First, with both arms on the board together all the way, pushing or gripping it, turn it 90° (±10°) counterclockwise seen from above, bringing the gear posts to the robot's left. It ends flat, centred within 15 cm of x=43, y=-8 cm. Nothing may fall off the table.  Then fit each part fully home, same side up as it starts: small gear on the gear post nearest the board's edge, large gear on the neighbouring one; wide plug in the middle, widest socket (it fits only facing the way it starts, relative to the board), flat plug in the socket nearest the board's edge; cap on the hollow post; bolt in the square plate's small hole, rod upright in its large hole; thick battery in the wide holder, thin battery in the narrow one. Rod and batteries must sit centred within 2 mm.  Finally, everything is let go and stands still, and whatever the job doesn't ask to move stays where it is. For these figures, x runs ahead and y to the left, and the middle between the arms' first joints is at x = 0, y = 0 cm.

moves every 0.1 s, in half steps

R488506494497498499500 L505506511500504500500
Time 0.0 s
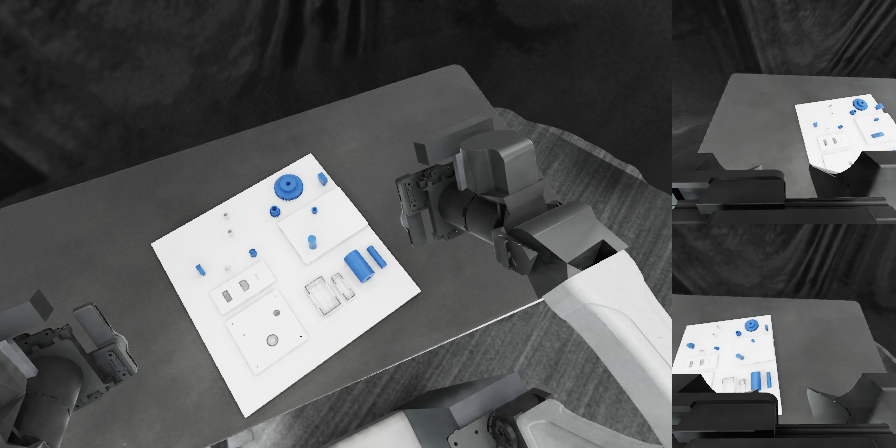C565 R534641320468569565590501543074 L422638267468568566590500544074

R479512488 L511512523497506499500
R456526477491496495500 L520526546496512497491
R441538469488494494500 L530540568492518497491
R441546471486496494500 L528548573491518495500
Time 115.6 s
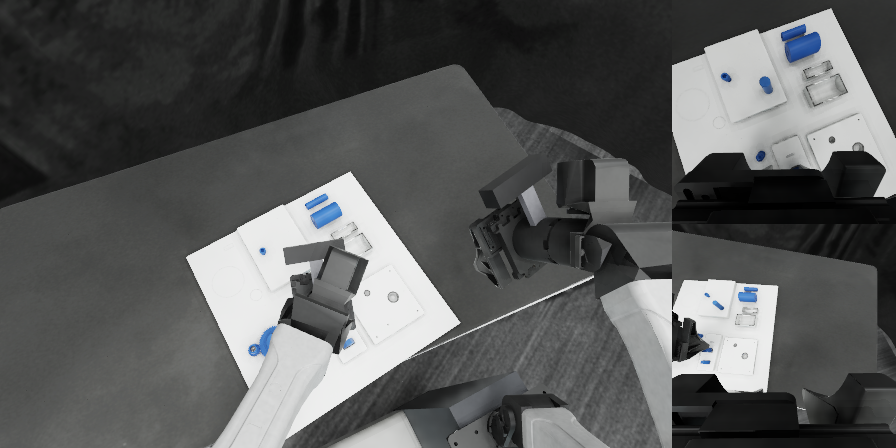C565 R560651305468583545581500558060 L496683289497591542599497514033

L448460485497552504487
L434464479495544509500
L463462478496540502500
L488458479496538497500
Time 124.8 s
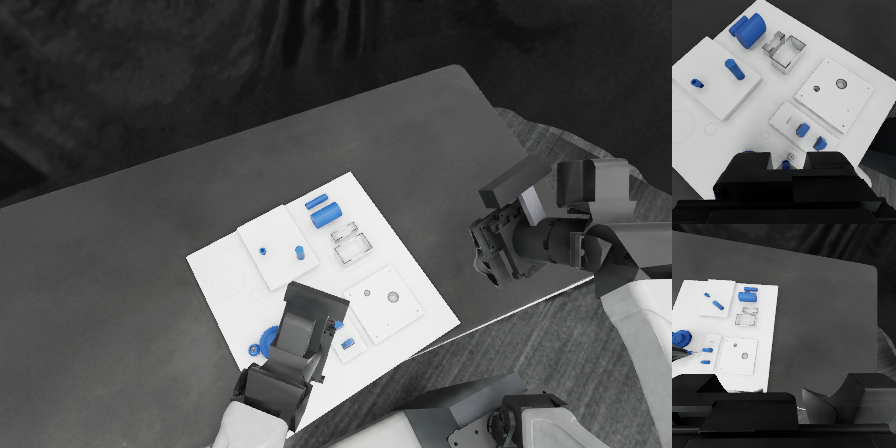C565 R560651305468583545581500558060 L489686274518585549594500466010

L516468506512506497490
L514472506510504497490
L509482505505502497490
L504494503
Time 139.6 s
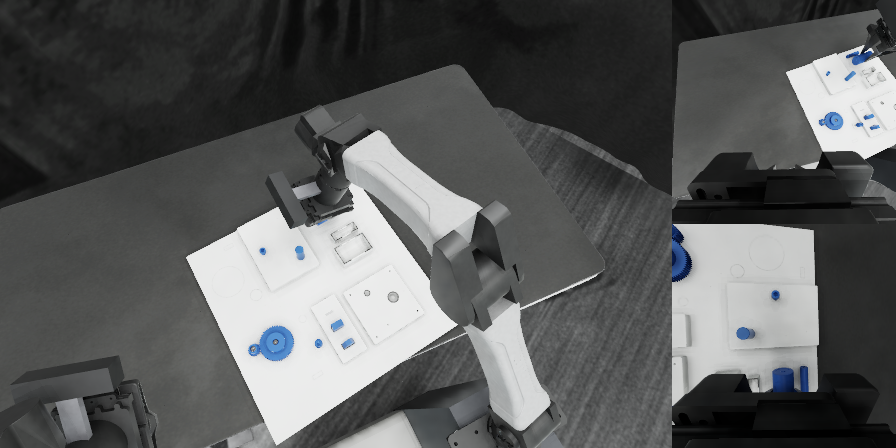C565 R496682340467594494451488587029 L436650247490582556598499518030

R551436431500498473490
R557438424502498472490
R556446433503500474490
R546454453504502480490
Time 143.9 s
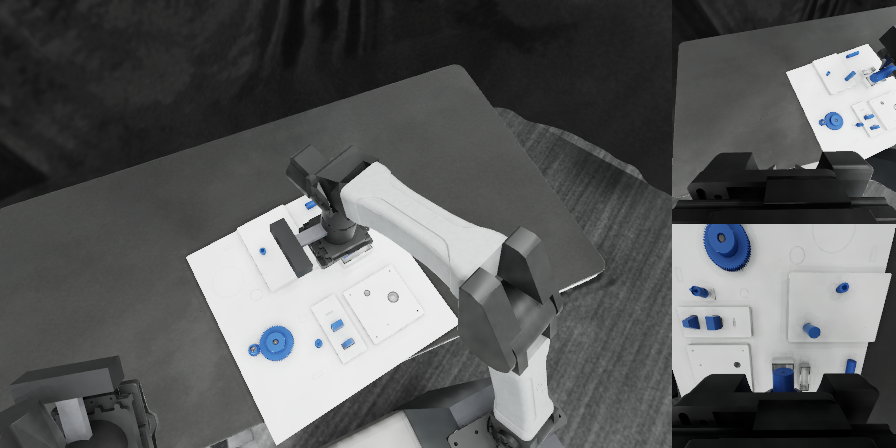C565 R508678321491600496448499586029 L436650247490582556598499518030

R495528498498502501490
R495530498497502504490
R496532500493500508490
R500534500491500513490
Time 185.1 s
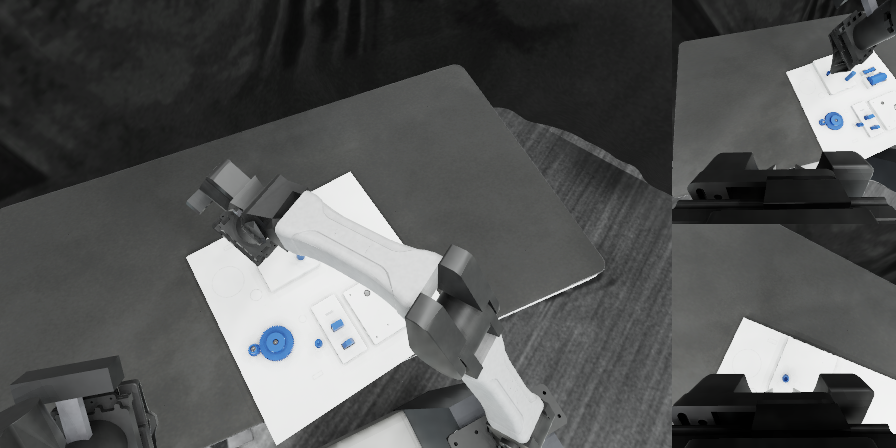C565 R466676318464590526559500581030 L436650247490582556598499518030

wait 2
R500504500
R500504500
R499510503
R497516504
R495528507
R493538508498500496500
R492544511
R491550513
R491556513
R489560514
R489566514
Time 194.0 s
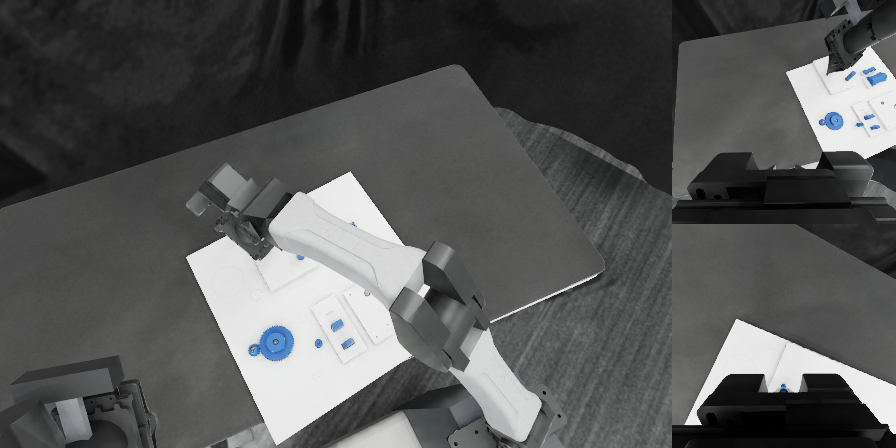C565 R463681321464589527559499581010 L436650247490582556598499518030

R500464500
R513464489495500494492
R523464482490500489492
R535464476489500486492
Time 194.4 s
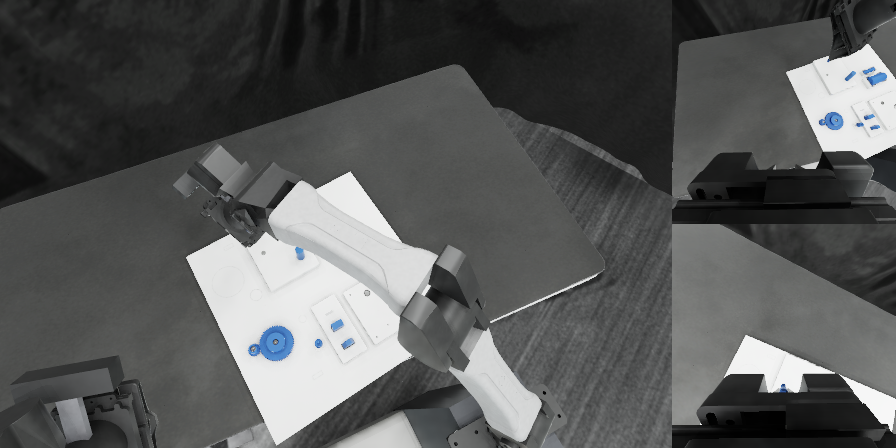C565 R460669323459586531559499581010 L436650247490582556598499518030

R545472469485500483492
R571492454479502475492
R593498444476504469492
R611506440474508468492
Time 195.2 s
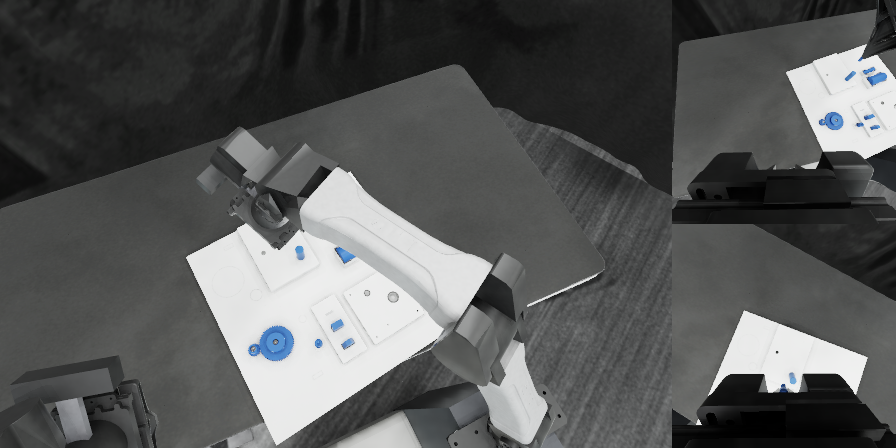C565 R478660315470592525562499578010 L436650247490582556598499518030

R602542449474510468492
R605536447473510471492
R606530449474510473492
R600528450474510473492
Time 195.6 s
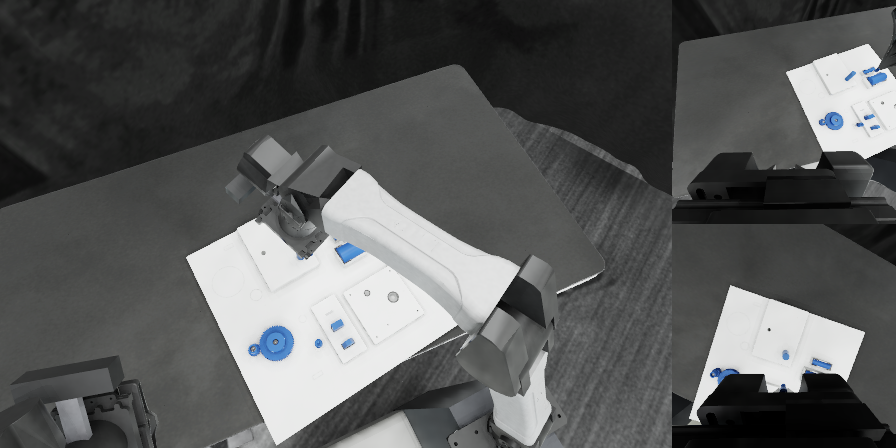C565 R490661311479596519565499576010 L436650247490582556598499518030

R603532446474510473492
R601536442474510473492
R591538445474508473492
R587548449474508475492
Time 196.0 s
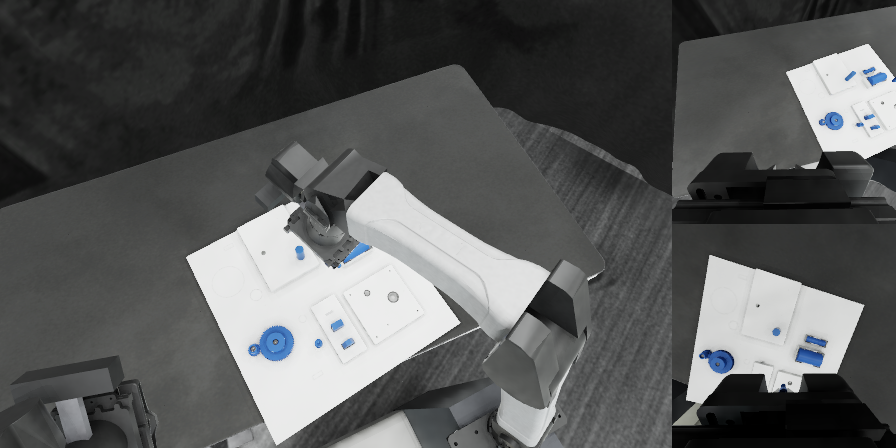C565 R501663307487598514568499573010 L436650247490582556598499518030

R578558455476508478492
R569556458479506479492
R551556469484504485492
R535552476487504491492
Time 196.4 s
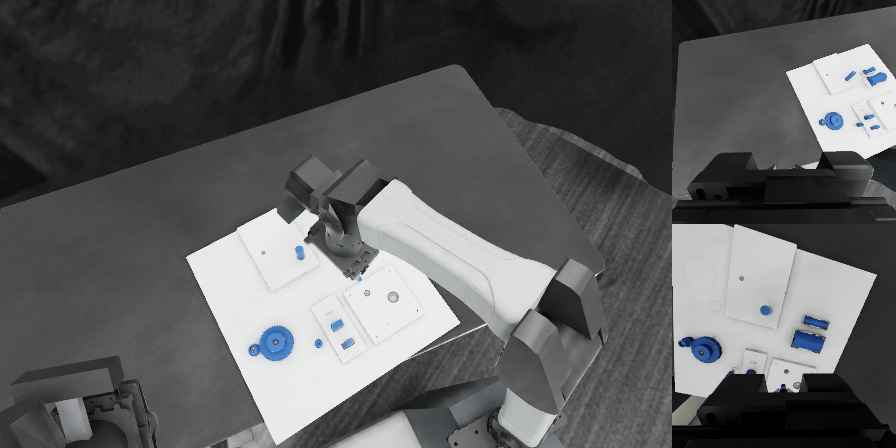C565 R510669302495600507570498572010 L436650247490582556598499518030

R533552477489502490492
R525544483489502492492
R522540485490502494492
R522538485490502494492
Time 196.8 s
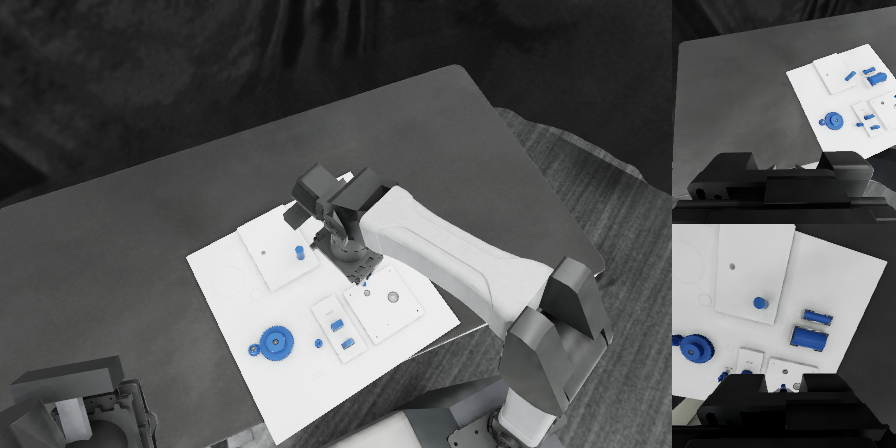C565 R512672302496600506571498571010 L436650247490582556598499518030

R523536484490502494492
R521534483490502494492
R516534483490500494492
R516536483490500494492
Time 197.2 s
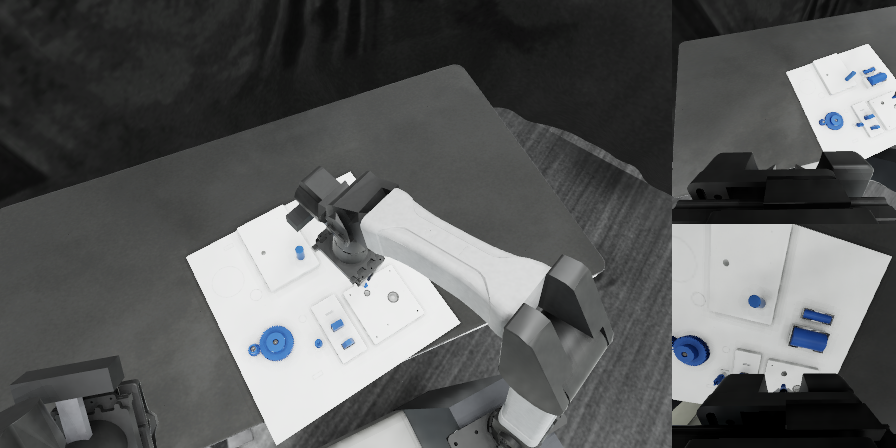C565 R512675302496600506571498570010 L436650247490582556598499518030

R516536483490500494492
R517536481490500494492
R517536481489500492492
R517532481489500492492
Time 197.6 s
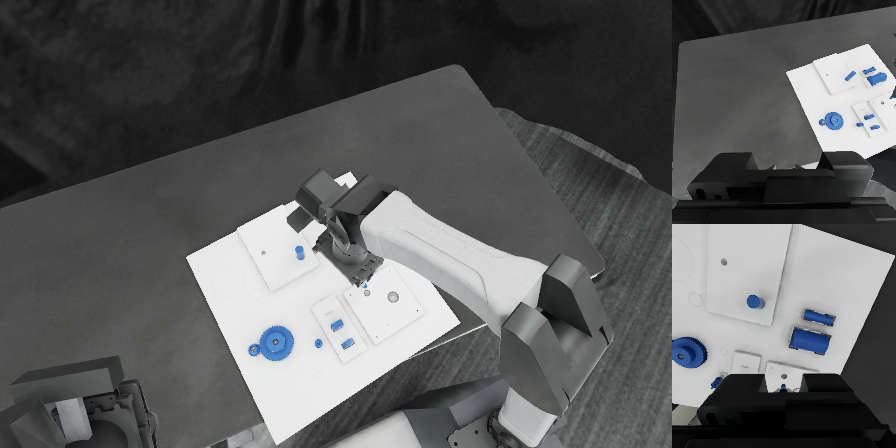C565 R512676302495600507571498570010 L436650247490582556598499518030

R517528481489500492492
R519528480489500492492
R519528480489500492492
R517524481489500492492
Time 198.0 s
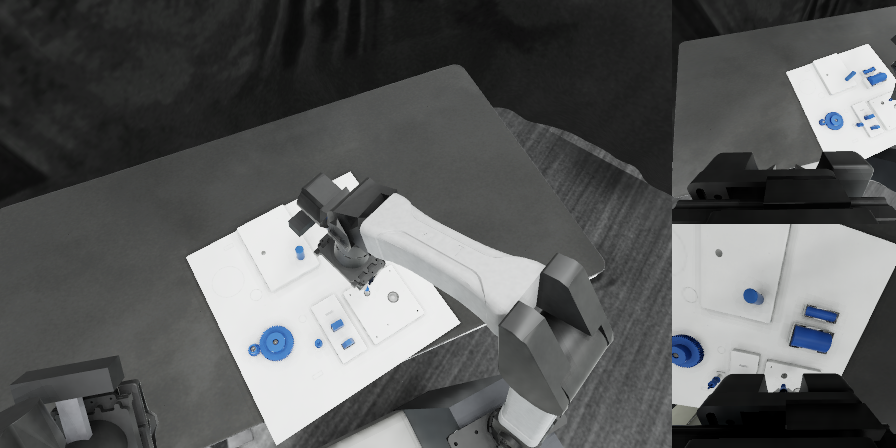C565 R513678301497600505571498570010 L436650247490582556598499518030

R510516489493500495492
R505512493494500496492
R506510495494500496492
R506510495
R506510495
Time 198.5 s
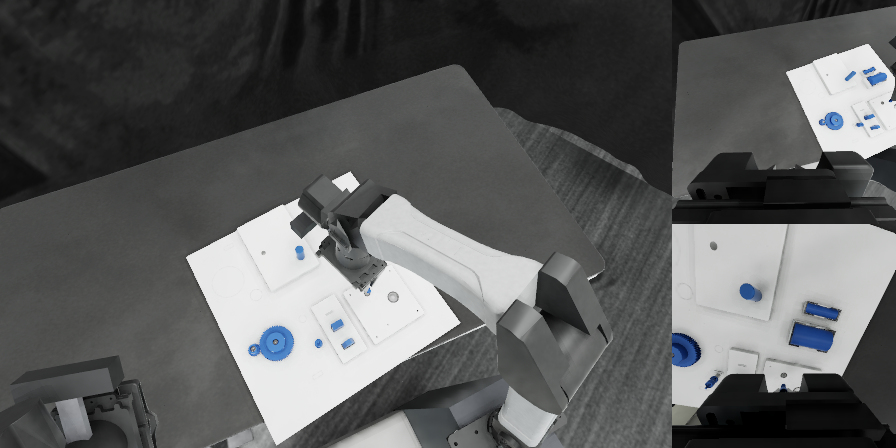C565 R514679301498600504571498570010 L436650247490582556598499518030

R505508496
R504504494
R503500496
R503498496
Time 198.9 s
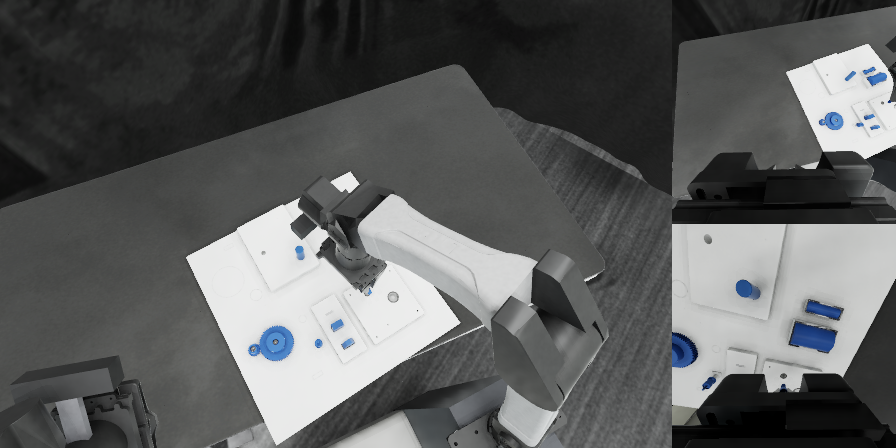C565 R514680300499600503571498570010 L436650247490582556598499518030

R501498497
hold
hold
hold
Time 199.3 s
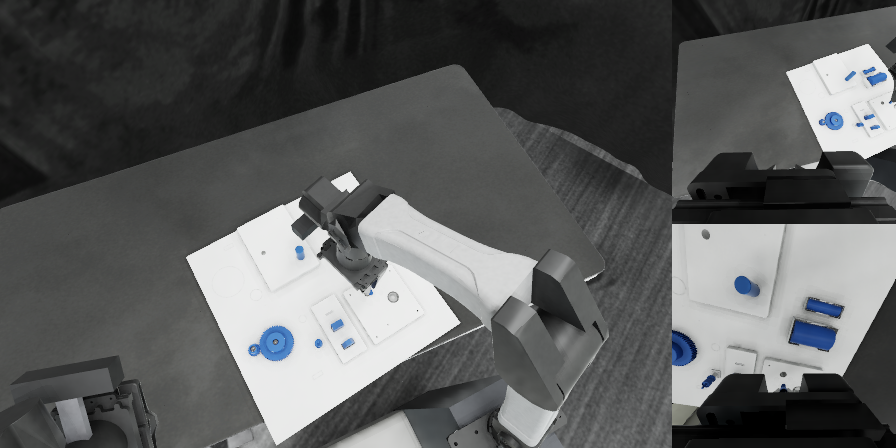C565 R515680300500600502571499570010 L436650247490582556598499518030

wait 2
R496502502504500503492
R496504502504500505492
R497510504508500507492
R494512505512500512492
R488510512516500515492
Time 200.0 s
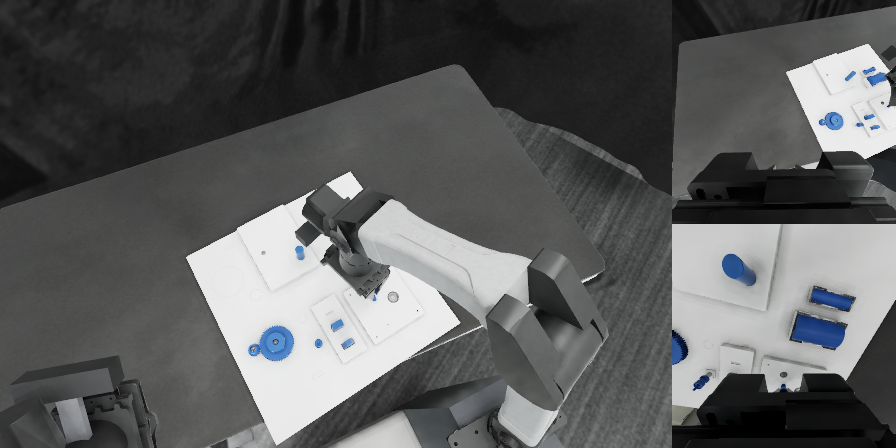C565 R517683298501600500571499570010 L436650247490582556598499518030

R480500519519500520492
R477494522519500520492
R477496522517500516492
R477498522514500515492
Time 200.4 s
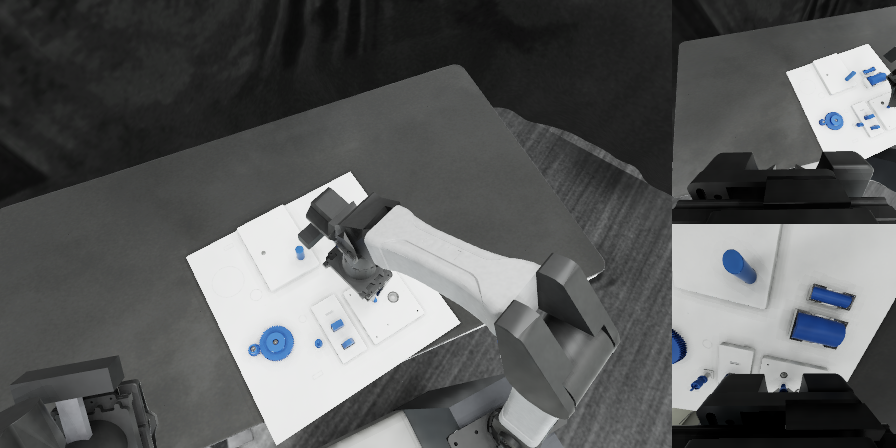C565 R517684298499600503571499571010 L436650247490582556598499518030

R477500522514500515492
R477502522514500515492
R477502522513500514492
R477502522513500514492
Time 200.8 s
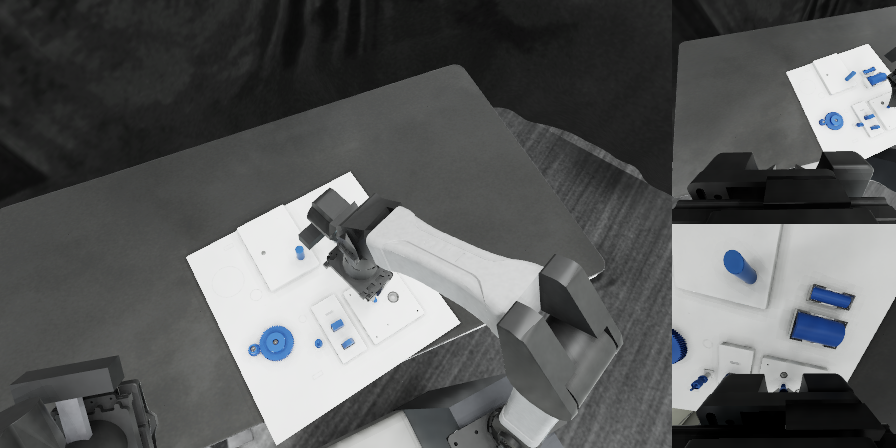C565 R517684298498600503571499571010 L436650247490582556598499518030

R477502522513500514492
R477502522513500514492
R477502522513500514492
R477502522512500512492
R477502522512500512492
R477502522512500512492
R477502522512500512492
R477500522513500514492
R477498522513500514492
R477494522516500515492
R477490522516500515492
R477486522517500516492
R477484522517500516492
R477482522517500516492
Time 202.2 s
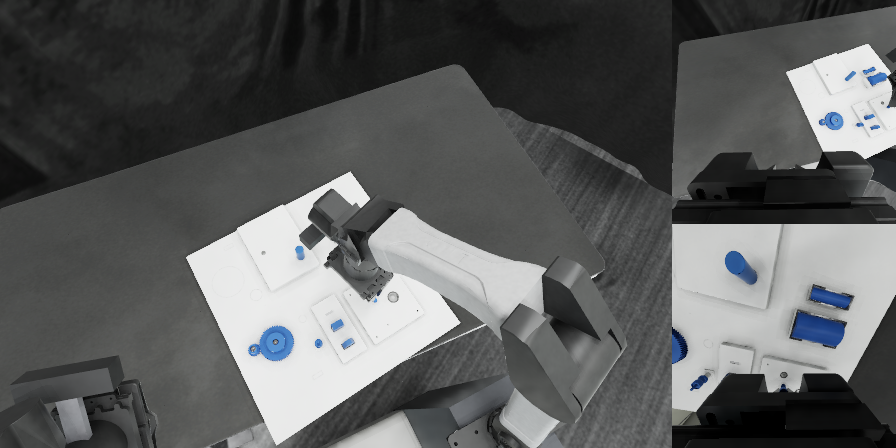C565 R517684298497600504571499570010 L436650247490582556598499518030

R477480522517500516492
R479480521517500516492
R480480519516500515492
R482482518513500514492
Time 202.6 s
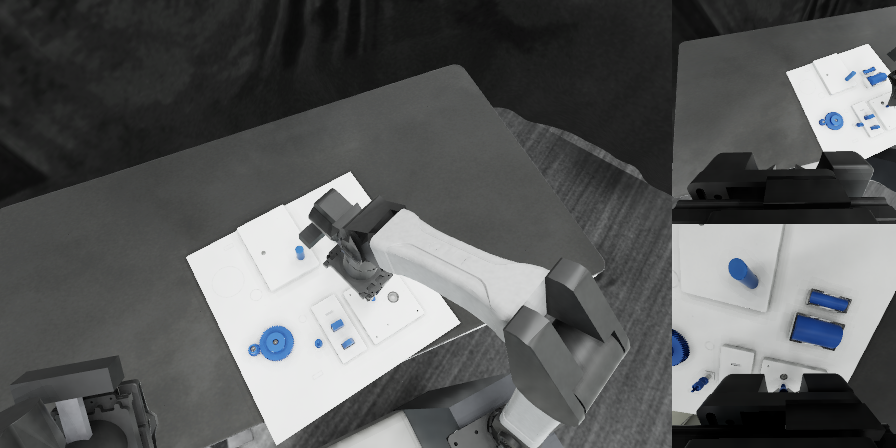C565 R516684298496600506571499570010 L436650247490582556598499518030

R484482517512500512492
R484482517512500512492
R486482513511500510492
R491488509508500507492
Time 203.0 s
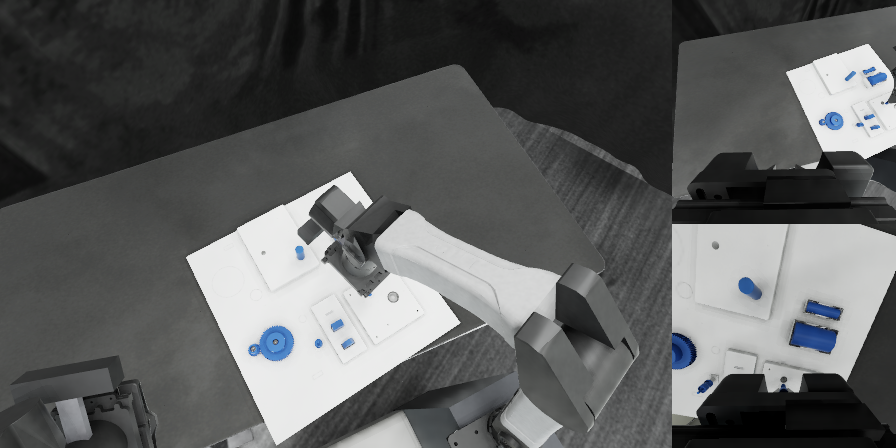C565 R514681300491599511571499570010 L436650247490582556598499518030

R497496504
hold
R503504496
R503502496
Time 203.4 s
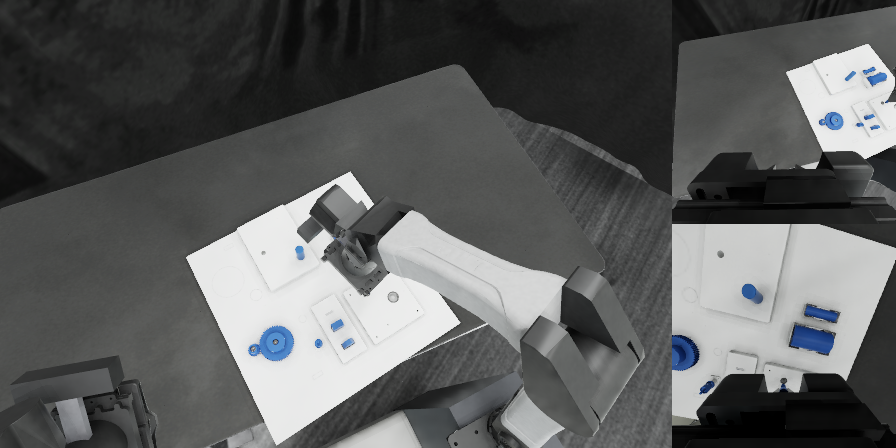C565 R514681301489599512571499570010 L436650247490582556598499518030

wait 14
R502502499
R502504499
R502506499
R501508502
R501510502
R499510503
R499510503
R497510504
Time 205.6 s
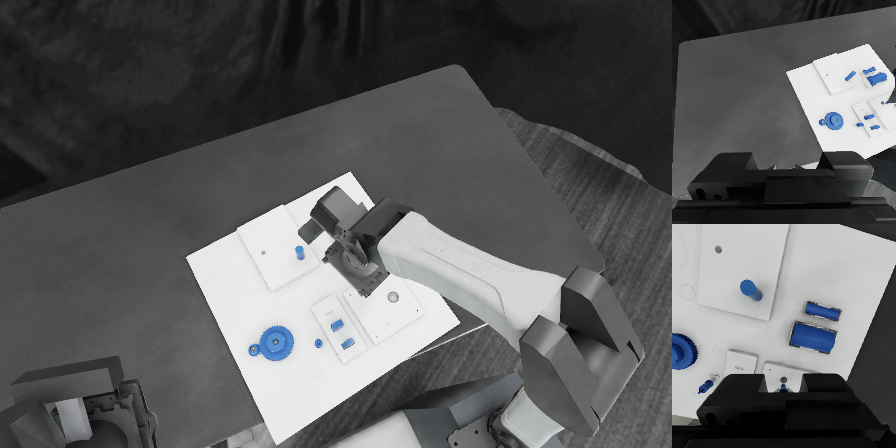C565 R515682300490599511571499570010 L436650247490582556598499518030

R495510504
R496510506
R496508506
R496508506
R496506506
R495504507
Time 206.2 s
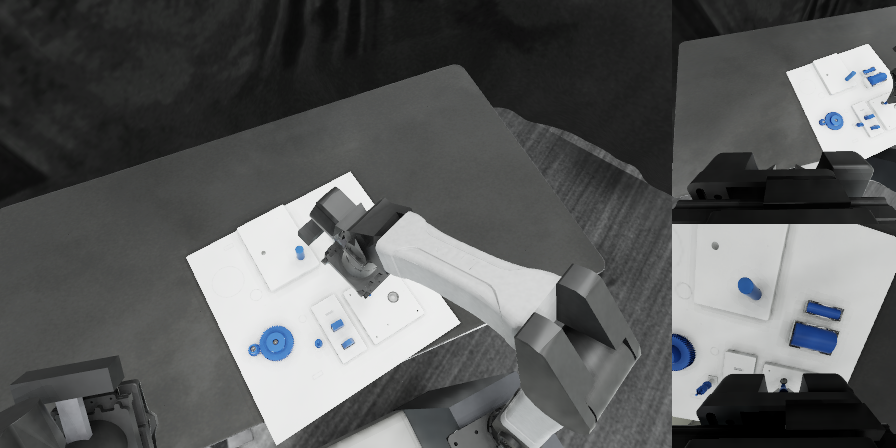C565 R514683300491599511571499570010 L436650247490582556598499518030

R495502504
R497500504
hold
hold
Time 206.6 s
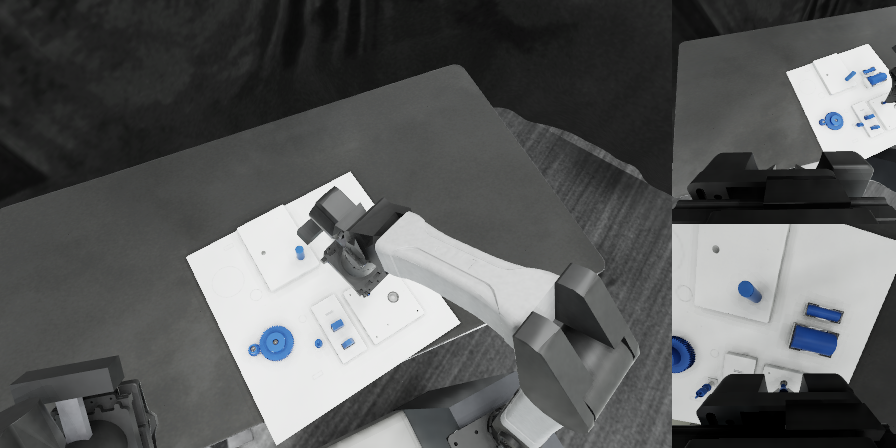C565 R514683301490599511571499570010 L436650247490582556598499518030

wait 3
R500502500
R501504502
R501506502
R501508502
R503508501
R501506502
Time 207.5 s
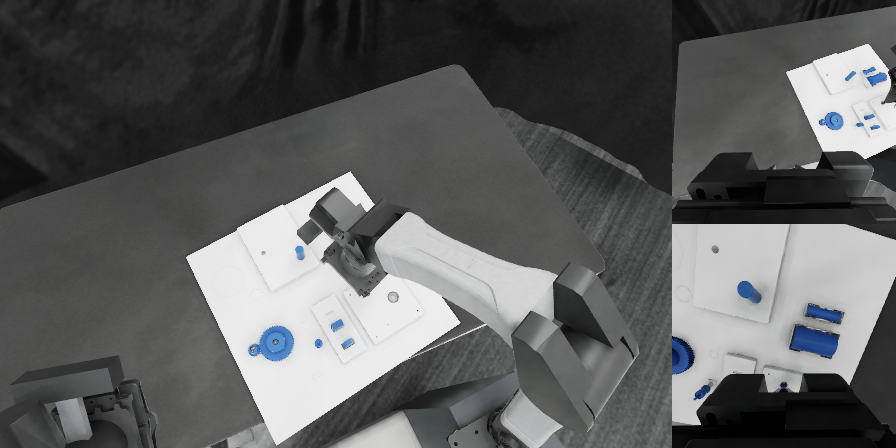C565 R514684301490599512571499570010 L436650247490582556598499518030

R501504502
R501504502
hold
R499502503
R499502503
R497502504
